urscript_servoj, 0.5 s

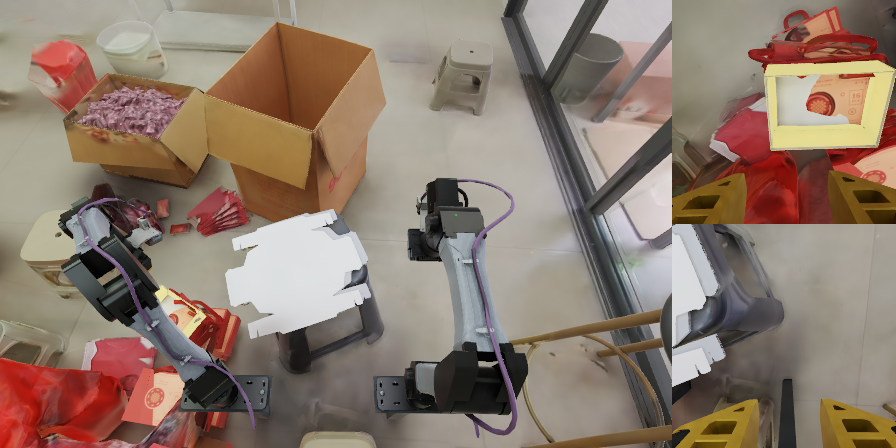R joints -1 77 77 -72 0 -1, 278 -237 708, 30 0 -95, 0 -100 0, 27. L joints 42 123 101 -68 0 74, 304 510 566, -1 0 -100, -52 -85 0, 39. Camera -113 -43 1435, 54 1 -84, 1 -100 -1
servoj([-0.0237, 1.3477, 1.3370, -1.2583, -0.0036, -0.0198]) # right
rq_move(180) # right
servoj([0.7380, 2.1534, 1.7674, -1.1902, -0.0014, 1.2863]) # left
rq_move(148) # left

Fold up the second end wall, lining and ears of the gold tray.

rq_move(177) # right
servoj([0.7372, 2.1334, 1.7652, -1.2017, -0.0021, 1.2862]) # left
rq_move(146) # left
